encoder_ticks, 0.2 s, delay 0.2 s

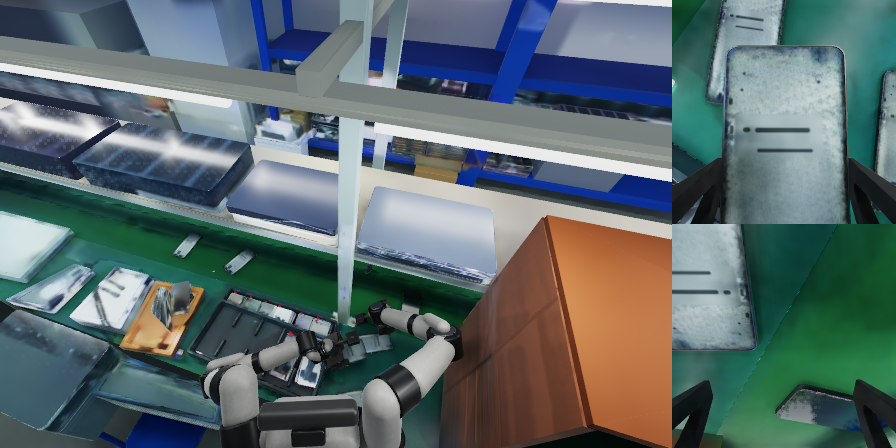R joints -63 46 -90 -93 -10 42 -54, 414 -273 60, 3 -29 -96, 99 10 0, 89. L joints -23 32 -65 -132 23 70 -6, 278 -91 111, 10 -51 -85, -97 -23 2, 76. Camera -104 -43 1264, 67 -3 -74, -4 -100 0
1332,2573,1022,994,1933,2525,1439,89,1788,2407,1309,541,2312,2849,1977,76

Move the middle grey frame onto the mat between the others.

1332,2573,1022,994,1933,2525,1439,90,1789,2312,1230,632,2266,2824,1994,63
